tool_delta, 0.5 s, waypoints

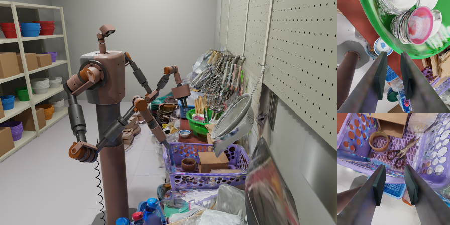R -9 605 1163, 48 87 14, 28 0 -96, 26. L 122 601 1771, 26 93 -26, 77 -36 -53, 16. Camera 819, 0 34 94, 100 0 0

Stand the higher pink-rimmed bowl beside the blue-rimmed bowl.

R500500500500500500501 L545538530505495496499
